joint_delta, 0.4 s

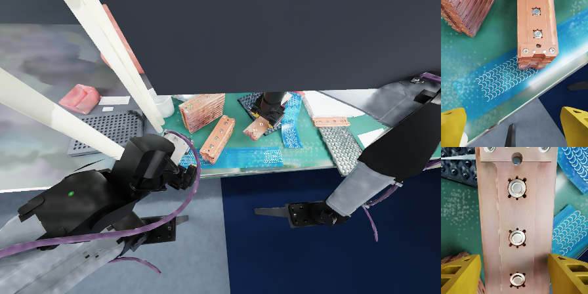R joints 30 114 101 -77 13 79, 348 -150 139, 11 -19 -98, -76 -65 4, 55. L joints -44 48 38 -42 -7 -9, 188 158 155, 52 -33 -79, -53 -85 0, 80. Camera 44 71 557, 42 -8 -90, -8 -100 5

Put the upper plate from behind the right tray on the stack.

R605544603461524545459 L500500500500500500501
